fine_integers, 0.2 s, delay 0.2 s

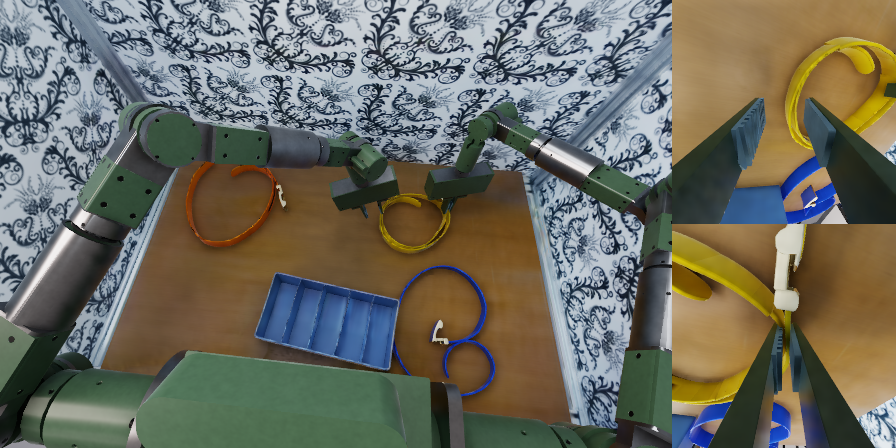R 541 -307 36, -12 -5 -99, 27 -96 1, 6. L 487 -92 79, 4 -27 -96, 25 -93 27, 36. Camera 65 -34 829, 44 4 -90, 10 -99 0
54082,-30653,3590,30769,4179,-2011,622,48664,-9225,7949,28432,3677,141,3568

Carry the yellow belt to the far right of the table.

54977,-38275,3109,30616,3201,-1704,0,48672,-9226,7963,28433,3666,147,3449
